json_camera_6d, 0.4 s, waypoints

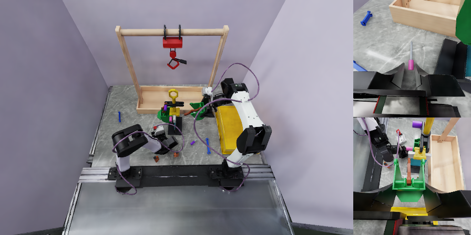R 142 -42 847, -88 26 40, -4 -87 49, 70. L -137 114 1039, -35 -59 73, 93 -29 21, 34. Camera 968, 0 -53 -85
{"right": {"position": [0.142, -0.042, 0.847], "rotation": [-0.476, -0.417, -0.775, -0.039, -0.870, 0.491], "gripper": 0.070}, "left": {"position": [-0.137, 0.114, 1.039], "rotation": [-0.080, -0.752, -0.654, 0.934, -0.285, 0.214], "gripper": 0.034}}

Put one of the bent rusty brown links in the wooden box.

{"right": {"position": [0.073, 0.012, 0.829], "rotation": [-0.343, -0.181, -0.922, -0.346, -0.888, 0.303], "gripper": 0.029}, "left": {"position": [-0.097, 0.095, 0.969], "rotation": [0.113, -0.748, -0.654, 0.991, 0.134, 0.018], "gripper": 0.034}}
